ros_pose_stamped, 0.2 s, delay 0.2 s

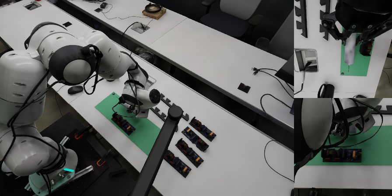R 477 19 75, -3 54 -84, -100 -7 -1, 42. Camera 145 -435 977, 41 39 -82, 69 -73 0
pose: {position: {x: 0.4768, y: 0.0193, z: 0.0752}, orientation: {x: -0.701, y: 0.654, z: 0.204, w: 0.197}}
gripper: {position: 0.0417}

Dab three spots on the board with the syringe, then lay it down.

pose: {position: {x: 0.4779, y: 0.0263, z: 0.0398}, orientation: {x: -0.686, y: 0.665, z: 0.214, w: 0.202}}
gripper: {position: 0.0013}
